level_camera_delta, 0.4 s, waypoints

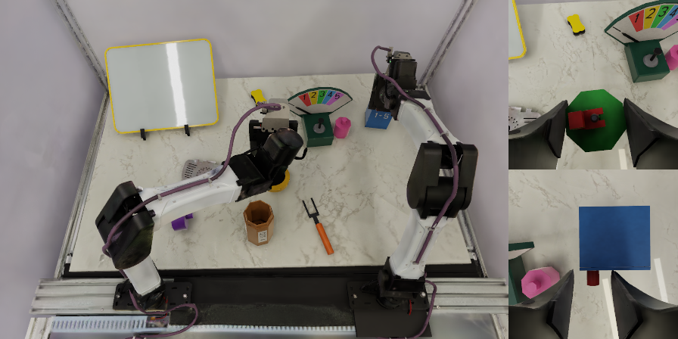R 354 821 694, 12 65 75, 99 1 -17, 38. L 27 738 520, 5 32 94, 100 -2 -5, 59. Camera 963, -3 87 50, 100 3 0

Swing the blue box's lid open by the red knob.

R500511498496500500499 L500500500500500500459
